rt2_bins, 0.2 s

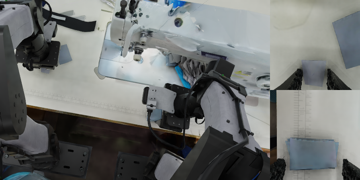R 170 -129 25, 4 37 -93, 100 1 4, 70. L 237 210 13, 1 0 -100, 12 -99 0, 32. Camera -3 -2 708, 30 -7 -95, 17 -98 12

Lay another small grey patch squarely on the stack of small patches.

0 127 125 140 126 131 121 70 127 128 127 128 129 128 180
